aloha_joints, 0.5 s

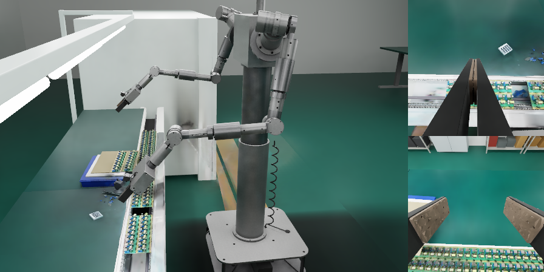R joints 112 -101 -66 -78 10 51 -6, 723 -412 239, 73 0 -69, -1 -100 -1, 78. L joints 76 103 -98 -76 -5 45 -8, 655 502 149, 65 -2 -76, -3 -100 1, 0. Torso joints 369. Base. Camera 536 1719 823, -14 -93 -34, -99 15 0
[1.321, 1.796, -1.703, -1.319, -0.087, 0.781, -0.138, 0.00, 1.961, -1.769, -1.149, -1.364, 0.182, 0.896, -0.110, 1.00, 0.369, 0.000, 0.000, 0.000]

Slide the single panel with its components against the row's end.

[1.282, 1.620, -1.730, -1.014, -0.409, 0.716, 0.105, 0.00, 1.961, -1.769, -1.149, -1.364, 0.182, 0.896, -0.110, 1.00, 0.369, 0.000, 0.000, 0.000]
